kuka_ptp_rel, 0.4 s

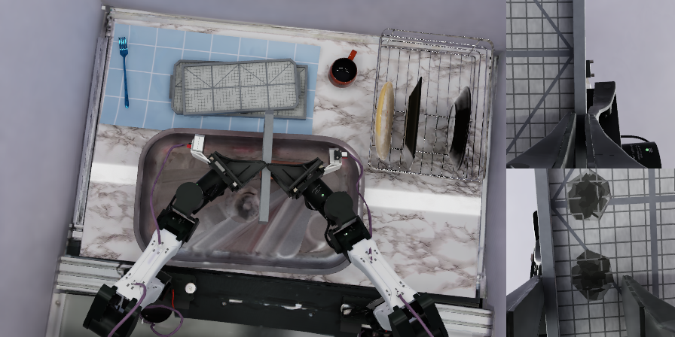R joints 37 85 48 34 -11 89, 328 30 258, 66 75 -8, -7 -4 -100, 45. L joints -25 72 38 33 17 -90, 331 69 277, 76 -65 -2, 2 -1 100, 7. Camera 148 55 1505, 14 2 -99, 13 -99 0

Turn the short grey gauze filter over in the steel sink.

R: PTP_REL {A1 0.01, A2 -0.03, A3 0.01, A4 -0.18, A5 0.38, A6 -0.12}
R: GRIP(45.2)
L: PTP_REL {A1 0.14, A2 0.00, A3 0.04, A4 0.02, A5 0.10, A6 0.00}
L: GRIP(0.0)
